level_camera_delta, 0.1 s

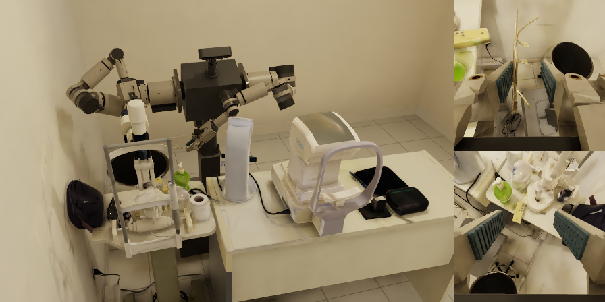R -409 918 1584, 26 86 -44, -75 -11 -65, 58. L -193 1125 1684, -72 70 6, -9 -18 98, 33. Camera 1265, 0 56 83, 100 0 0

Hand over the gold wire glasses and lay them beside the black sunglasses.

R515521514505483506499 L500500500500500500467
